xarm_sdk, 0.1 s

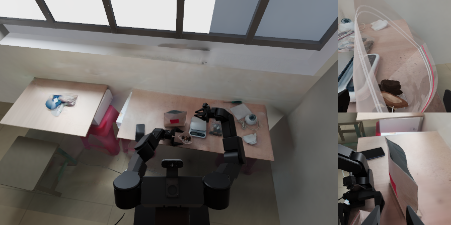R 541 -173 287, 27 87 -40, 95 -30 0, 25. L 468 -87 50, -14 -99 -6, -98 15 -13, 94. Camera -158 6 1367, 55 1 -84, 1 -100 -1
right.set_servo_cartesian([540.9, -172.9, 286.6, -179.4, -66.3, 71.9])
right.set_gripper_position(216)
left.set_servo_cartesian([467.8, -86.8, 49.8, -113.1, -81.6, -165.3])
left.set_gripper_position(802)

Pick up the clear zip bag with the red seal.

right.set_servo_cartesian([540.9, -172.8, 286.7, -179.3, -66.4, 71.9])
right.set_gripper_position(221)
left.set_servo_cartesian([467.0, -92.9, 49.6, -115.2, -81.6, -163.1])
